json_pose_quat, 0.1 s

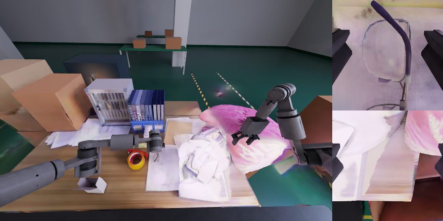R 494 -474 225, -2 1 -100, 2 -100 -1, 74. L 602 52 17, 34 2 -94, 7 -100 0, 59. Base. Camera 103 -1 812, 77 -3 -64, -2 -100 2
{"right": {"position": [0.494, -0.474, 0.225], "rotation": [0.006, -1.000, -0.008, 0.011], "gripper": 0.074}, "left": {"position": [0.602, 0.052, 0.017], "rotation": [0.007, -0.984, -0.032, -0.175], "gripper": 0.059}, "base": [0.000, 0.000, 0.000]}

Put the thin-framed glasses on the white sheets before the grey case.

{"right": {"rotation": [0.006, -1.000, -0.008, 0.010]}, "left": {"position": [0.600, 0.050, 0.014], "rotation": [0.006, -0.984, -0.032, -0.175], "gripper": 0.061}}
